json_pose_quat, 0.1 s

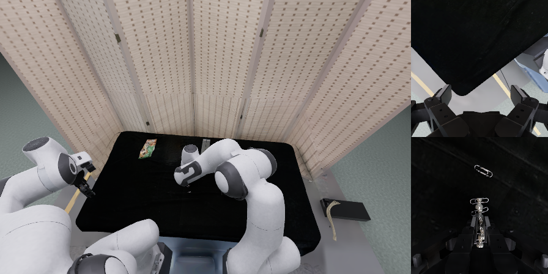R 424 105 25, -8 12 -99, -53 84 15, 10. L 210 509 315, -1 1 -100, -62 -78 0, 85. Camera -74 -38 1067, 65 3 -76, 7 -100 2
{"right": {"position": [0.424, 0.105, 0.025], "rotation": [0.023, 0.276, -0.958, -0.071], "gripper": 0.010}, "left": {"position": [0.210, 0.509, 0.315], "rotation": [0.003, -0.944, 0.331, 0.008], "gripper": 0.085}}

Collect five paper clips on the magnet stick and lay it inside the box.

{"right": {"position": [0.424, 0.104, 0.043], "rotation": [0.022, 0.275, -0.959, -0.070], "gripper": 0.000}, "left": {"rotation": [0.003, -0.944, 0.330, 0.008]}}
